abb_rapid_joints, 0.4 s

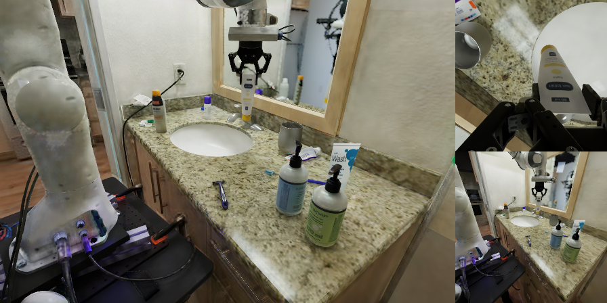R joints -7 -2 -2 -117 7 121 -48, 568 -63 262, 11 8 -99, -58 82 0, 51. Camera -95 -575 400, 66 61 -44, 68 -73 1
MoveAbsJ [-6.8,-1.6,-1.8,-117.1,7.0,121.4,-48.4], vmax, fine, tool0;
g_MoveTo 50.8;

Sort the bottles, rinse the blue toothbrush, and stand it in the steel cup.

MoveAbsJ [-1.2,4.4,3.5,-110.9,5.1,122.5,-38.3], vmax, fine, tool0;
g_MoveTo 11.0;
